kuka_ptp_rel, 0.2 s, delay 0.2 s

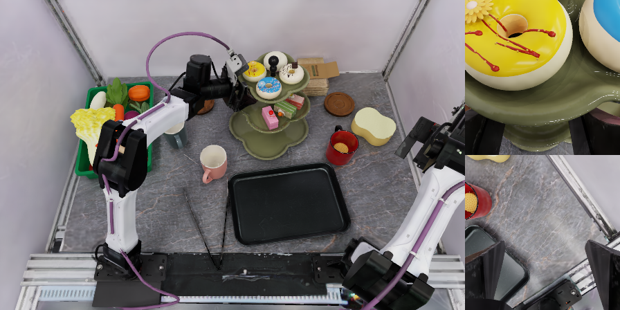R joints -37 60 70 -58 0 -1, 206 -455 253, 54 -38 -75, -58 -81 -1, 92. L joints -25 120 94 3 38 15, 487 -31 194, 41 -86 -30, -90 -43 0, 61. Camera -167 -26 940, 50 5 -86, 2 -100 -5

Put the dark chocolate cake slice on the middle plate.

R: GRIP(92.5)
L: PTP_REL {A1 0.01, A2 0.12, A3 -0.02, A4 0.10, A5 0.05, A6 -0.20}
L: GRIP(50.1)
